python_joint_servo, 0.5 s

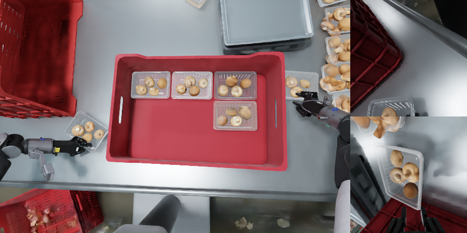R joints 91 68 -130 -47 -148 32 -35, 514 -544 95, 54 27 -80, -84 14 -52, 26. L joints -32 74 63 -81 -1 -54 -42, 329 274 43, 4 -73 -68, -73 45 -52, 7. Camera 304 -201 937, 17 12 -98, 2 -99 -12
right.servo_j([1.587, 1.179, -2.265, -0.829, -2.591, 0.561, -0.612])
right.gripper.move(0.026)
left.servo_j([-0.561, 1.288, 1.107, -1.408, -0.019, -0.942, -0.735])
left.gripper.move(0.007)

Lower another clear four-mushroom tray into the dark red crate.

right.servo_j([1.607, 1.148, -2.399, -0.816, -2.589, 0.613, -0.531])
left.gripper.move(0.004)
